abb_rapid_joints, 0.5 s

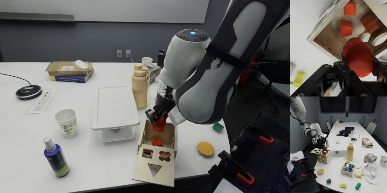R joints 54 23 -27 -150 19 181 20, 442 145 190, 22 -7 -97, 19 98 -3, 41. Camera 180 496 611, 57 -59 -58, -70 -72 4
MoveAbsJ [53.9,22.9,-26.8,-150.2,18.7,180.6,20.5], vmax, fine, tool0;
g_MoveTo 40.7;

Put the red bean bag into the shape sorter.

MoveAbsJ [49.0,39.0,-19.4,-144.1,18.8,191.1,25.0], vmax, fine, tool0;
g_MoveTo 0.3;
